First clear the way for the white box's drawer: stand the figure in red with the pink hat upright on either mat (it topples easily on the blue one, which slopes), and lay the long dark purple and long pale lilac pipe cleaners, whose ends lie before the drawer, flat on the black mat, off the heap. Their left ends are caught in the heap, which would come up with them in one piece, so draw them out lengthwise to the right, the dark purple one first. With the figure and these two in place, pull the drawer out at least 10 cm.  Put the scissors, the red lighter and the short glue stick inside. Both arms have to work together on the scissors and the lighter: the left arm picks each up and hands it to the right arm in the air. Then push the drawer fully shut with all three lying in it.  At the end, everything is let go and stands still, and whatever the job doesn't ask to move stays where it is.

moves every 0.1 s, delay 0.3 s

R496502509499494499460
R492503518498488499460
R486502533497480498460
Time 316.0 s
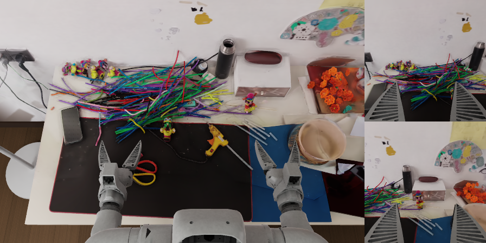C567 R575762340501535594600501499119e554715180 L442763341499536593600501501119e442711177

R482502543496474497484
R481502550496471496493
R481501553496469495500
R482501554496468494500
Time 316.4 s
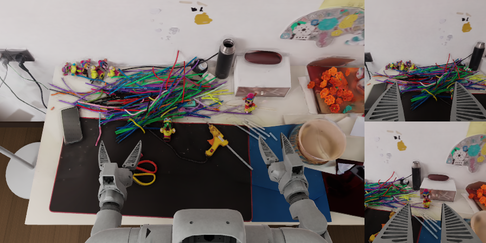C567 R572765348483540590598500519063e566730190 L442763341499536593600501501120e442711177

R485501555496469493500
R487501551496470492500
R492499548496471490500
R499496542497474488500
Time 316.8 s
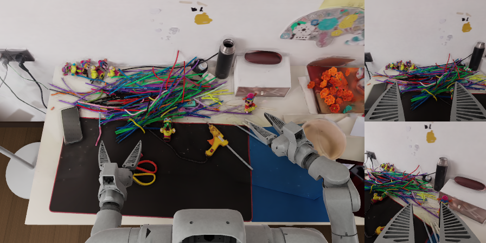C567 R563769366449549571581499559059e598747226 L442763341499536593600501501120e442711177

R505492539499477486500
R508490535500480485500
R509487533501481485500
R508485530502482485500e500464561
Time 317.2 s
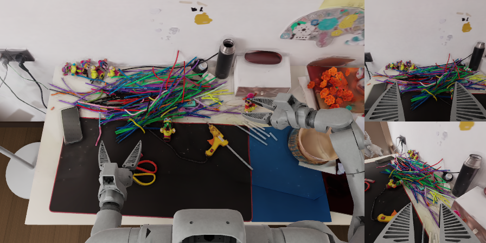C567 R556774379432561541550499586059e618737262 L442763341499536593600501501120e442711177

R507485528502483485500e495466556
R511484526503484484500
R506484523503485485500
R505486519502485485500
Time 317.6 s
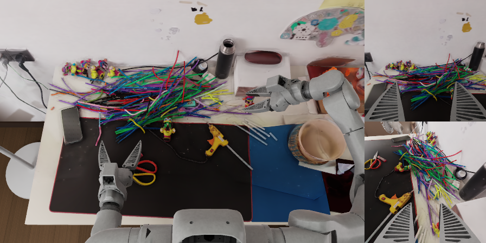C567 R557776386438576519523495597059e619725287 L442763341499536593600501501120e442711177

R508483520503486484500
R509480523504485483500
R506484521504482481500
R505487521504481480500
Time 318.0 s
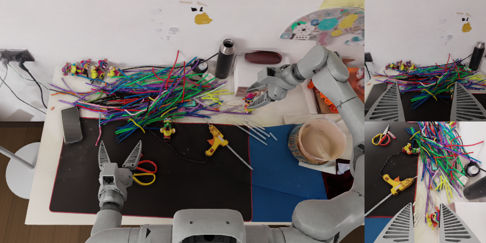C567 R560778390454589505500494600059e617711303 L442763341499536593600501501120e442711177

R503490522503480480500
R502502518502484484500e471472527
R498509516502489489500
R498518509501495495500
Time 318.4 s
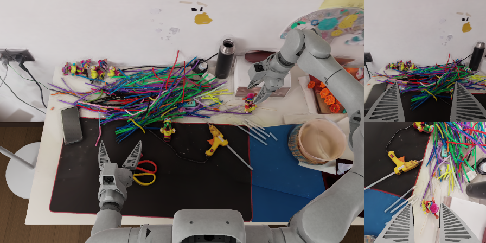C567 R564779394480598497474497597059e611694316 L442763341499536593600501501120e442711177

R500523504501498498500
R502517500e497499502
R501508499e498495502
R499496504
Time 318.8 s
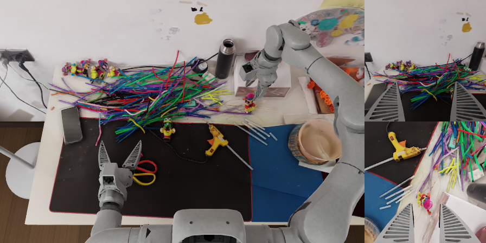C567 R564783399493600498462499593059e603689323 L442763341499536593600501501120e442711177

R499497502
hold
hold
hold
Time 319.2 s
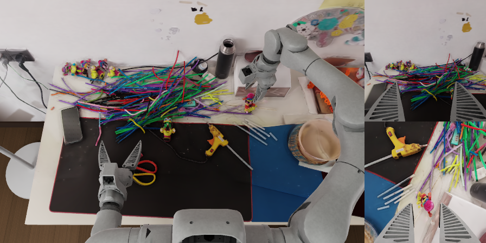C567 R565786399493600497462500592059e602689323 L442763341499536593600501501120e442711177

hold
R501509502
R501518503500499500500
R501527501
R501529500
R501526499e491505504
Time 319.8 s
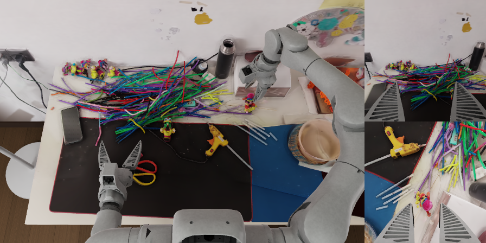C567 R565787400493600498462499592059e602690323 L442763341499536593600501501120e442711177

R501522498e493502504
R499507502
R498501502
hold
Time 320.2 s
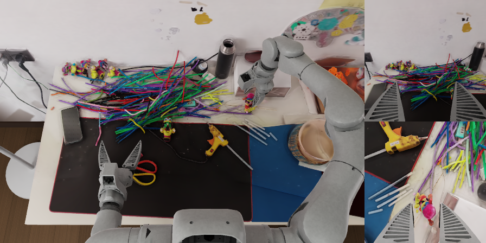C567 R565798399493600497461500592059e600693324 L442763341499536593600501501120e442711177

hold
R499500500499499500460
R499500500499499500460
R499501498500500500475
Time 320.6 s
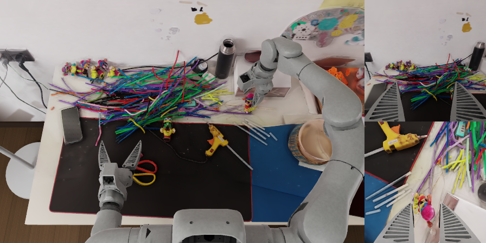C567 R565799400493600498461500592059e599693324 L442763341499536593600501501120e442711177

R499501499500500500492
R501500500500500500492
R502500501500500500492
hold
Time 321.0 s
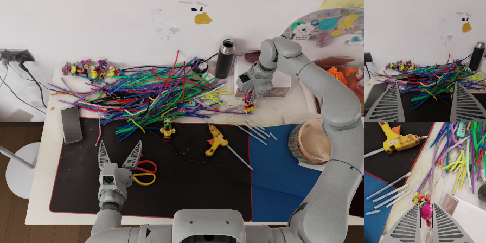C567 R565799400493600497460500592025e598694324 L442763341499536593600501501120e442711177

hold
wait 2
R500488500
R500476500
R499462496500501500490
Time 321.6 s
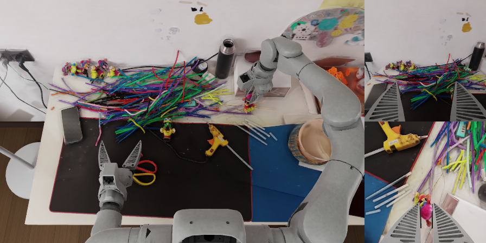C567 R565799400493600497460500592025e599693324 L442763341499536593600501501120e442711177

R497456491500502500504
R495466474500505500500
R494479458499508500500e530466481
R493490444498510500500e531470477
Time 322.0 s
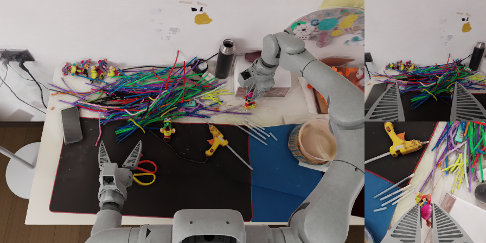C567 R565790398493600497461501592023e602688323 L442763341499536593600501501120e442711177

R491489443499510499500
R491493438499510499500
R492496436498511500500
R491497435498511500500
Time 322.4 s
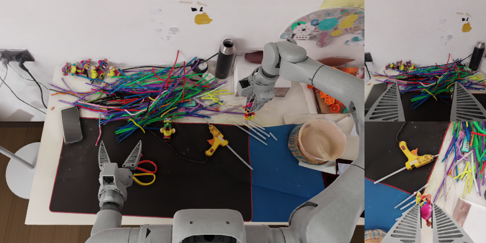C567 R561784380493600495471503596023e612678316 L442763341499536593600501501120e442711177

R492497435498511500500
R492498434498510499500
R491497436498510499500
R491497441498509499500e509516488
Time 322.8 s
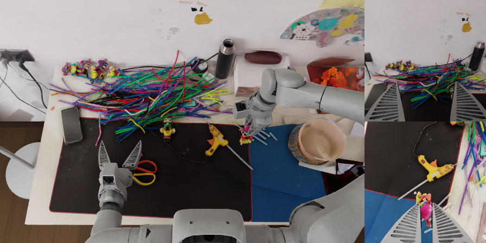C567 R557783354492599493485506599023e621675307 L442763341499536593600501501120e442711177

R494500443498509499500e507520491
R496503448497508500500
R498502456498506499500
R497501463498505499500
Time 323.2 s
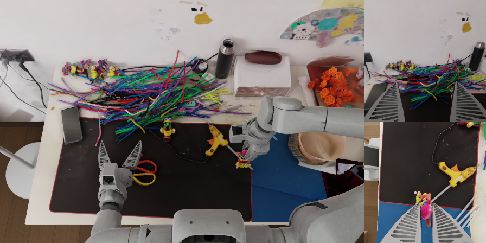C567 R552781330492599493499507600023e625678302 L442763341499536593600501501120e442711177

R498502464498505499500e500498500
R496500468499505500500
R495499470500504500500
R494503467500505500500
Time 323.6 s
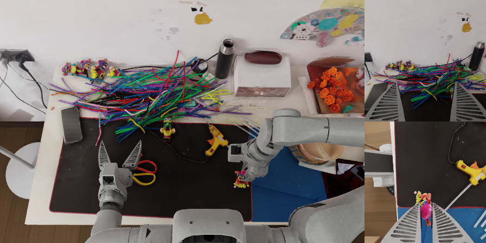C567 R550782313491599490509511599023e626683301 L442763341499536593600501501120e442711177

R494506463499506500500e501489498
R495516474500504500500e500496500
R495524490
R497527494
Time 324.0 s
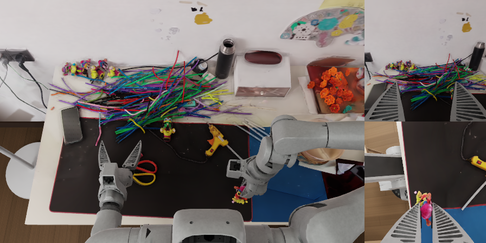C567 R549784298491599489517513598023e626682300 L442763341499536593600501501120e442711177

R499525493
R500514496
R500505496e499498502
R500501498e499495502
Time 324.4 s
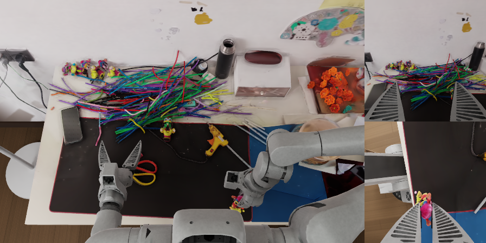C567 R547793294491599490519511598023e626684300 L442763341499536593600501501120e442711177

R499499503
hold
hold
hold
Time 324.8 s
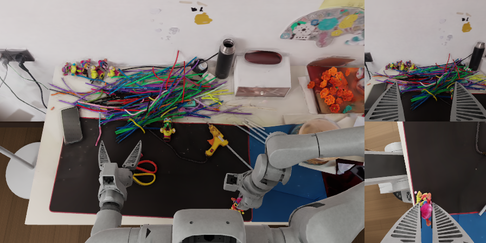C567 R547795293491599489519512597023e626685301 L442763341499536593600501501120e442711177

R500501500
R500502500
R500503500
R500504499
R500504497e498491503
R500504497e498489504
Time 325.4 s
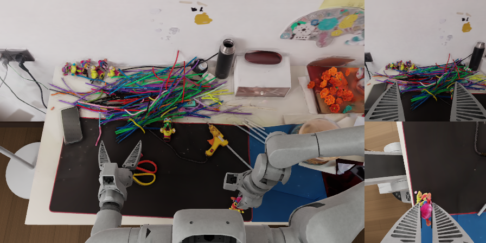C567 R547795294491599490519512598023e625684301 L442763341499536593600501501120e442711177

R499501505
R500502504
R501503501
R500500500
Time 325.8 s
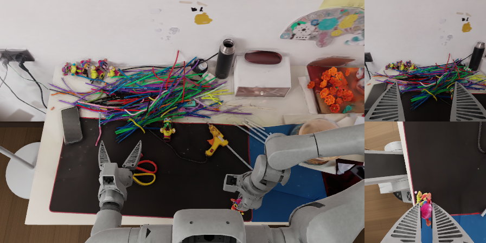C567 R547797292491599489519513597023e625683302 L442763341499536593600501501120e442711177

hold
hold
hold
R500499500500500500532 L500502505499503501460
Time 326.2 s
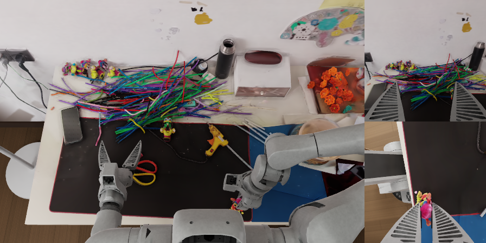C567 R547797293491599489519512597023e625682302 L442763341499536593600501501120e442711177

R500499499500500500532 L501504510497506502460
R500500499500500500521 L503505517496509502460
L504505521495511503460
Re499491502 L504505525494513504460
